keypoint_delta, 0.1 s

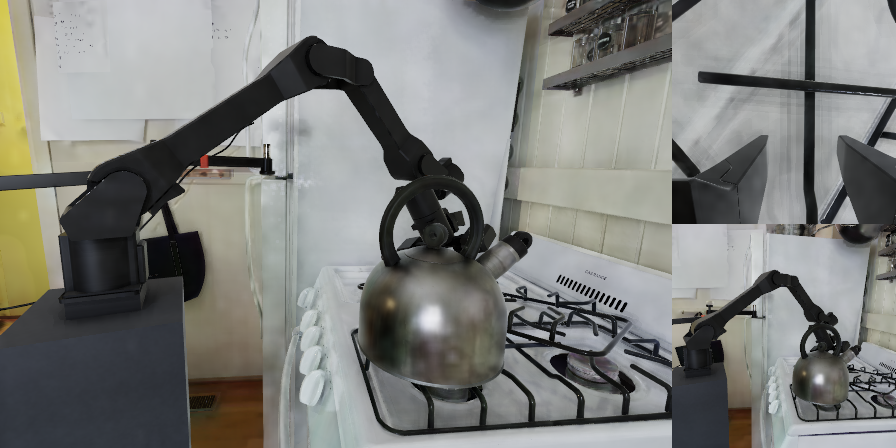R 241 203 618, 49 87 4, 63 -33 -70, 34. Camera 266, 0 17 99, 100 -3 0

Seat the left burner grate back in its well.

R500500500498502503504499497
